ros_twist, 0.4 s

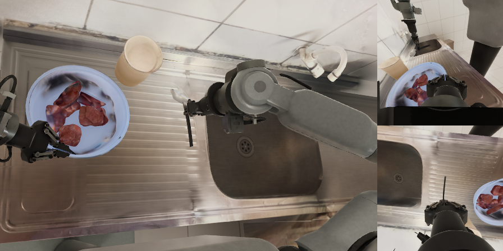R 400 -205 239, 14 -2 -99, -13 99 -4, 5. L 285 95 209, -16 -81 -57, -95 29 -14, 5. Camera 139 213 1020, 25 -46 -85, -7 -89 46

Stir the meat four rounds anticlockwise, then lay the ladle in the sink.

right_twist: {linear: {x: -0.027, y: 0.103, z: 0.067}, angular: {x: 0.19, y: 0.50, z: -0.45}}
right_gripper: {position: 0.000}
left_twist: {linear: {x: 0.000, y: 0.000, z: 0.000}, angular: {x: 0.00, y: 0.00, z: 0.00}}
left_gripper: {position: 0.000}
